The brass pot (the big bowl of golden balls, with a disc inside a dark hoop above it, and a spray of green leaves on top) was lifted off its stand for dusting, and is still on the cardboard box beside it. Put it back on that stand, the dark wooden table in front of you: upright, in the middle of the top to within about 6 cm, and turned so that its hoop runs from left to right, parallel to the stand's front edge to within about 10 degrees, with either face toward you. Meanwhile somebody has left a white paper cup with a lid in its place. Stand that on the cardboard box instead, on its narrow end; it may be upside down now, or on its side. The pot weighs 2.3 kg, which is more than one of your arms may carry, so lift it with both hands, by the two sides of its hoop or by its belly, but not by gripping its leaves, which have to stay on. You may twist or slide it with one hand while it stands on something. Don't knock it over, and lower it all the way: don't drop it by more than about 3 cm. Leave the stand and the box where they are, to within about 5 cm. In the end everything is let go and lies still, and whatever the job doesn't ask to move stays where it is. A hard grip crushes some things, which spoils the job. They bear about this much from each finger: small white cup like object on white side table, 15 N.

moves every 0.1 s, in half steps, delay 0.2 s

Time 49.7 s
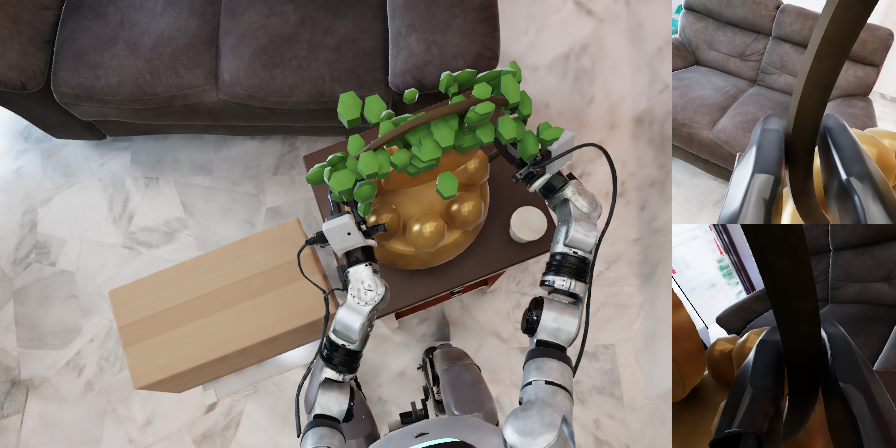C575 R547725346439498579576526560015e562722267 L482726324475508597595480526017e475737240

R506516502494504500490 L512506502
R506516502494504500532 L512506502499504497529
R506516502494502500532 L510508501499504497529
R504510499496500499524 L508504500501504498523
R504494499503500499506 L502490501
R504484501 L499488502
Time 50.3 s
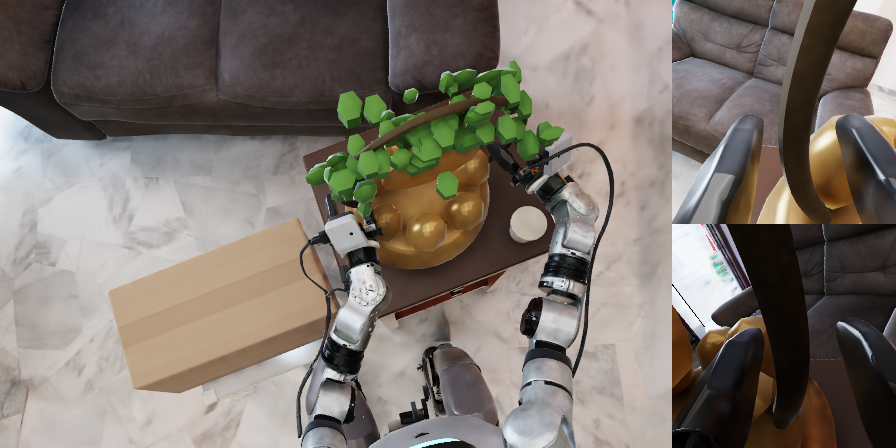C575 R547729346440502580577529557042e561723266 L483729324478511597595480524042e476737240

R504490501 L499490502
R502496501 L499492502
R507500492 L501494490
R514498481 L505496476
R519496474 L506496466
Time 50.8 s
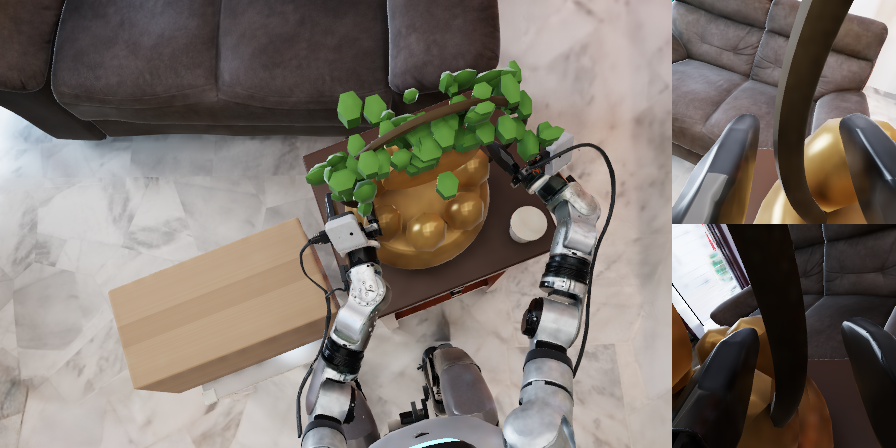C575 R548728346440502580578527557045e562723266 L484728324478510597595479523044e475738239

R513492479 L506498473
R513494479 L506498475501502503500
R514498475499498502500 L506500475501504504500
R517500472 L507502471500504506500
R517498472 L507500471502506507500
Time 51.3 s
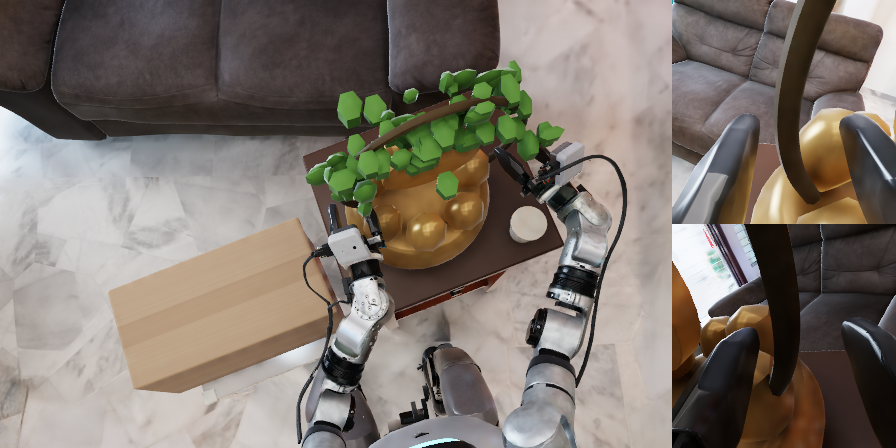C575 R551729342441503580578526557045e564728262 L485727318479508597595478522044e475740236

R518496476501500503500 L506502473502506507500
R517502478500500500500 L505504476503510509500
R517510478501500498500 L504506480505514512500
R520514477499500496500 L504508480506516514500
R520512477 L504508480506516514500
